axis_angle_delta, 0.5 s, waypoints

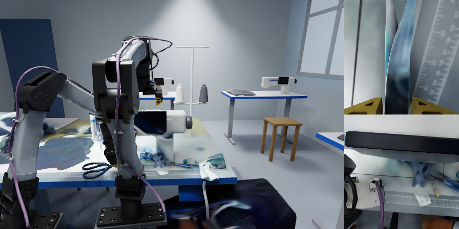R 272 -207 301, 46 -1 -89, -1 -100 1, 93. L 273 -84 37, 6 -15 -99, -99 -9 -4, 16. Camera -526 -216 467, 96 -13 -26, -13 -99 0

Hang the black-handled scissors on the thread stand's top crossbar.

right position: 0.0 0.0 0.0
left position: -1.6 3.6 17.9; rotation: -0.27 -0.85 -0.45 31.7; gripper: 0.1
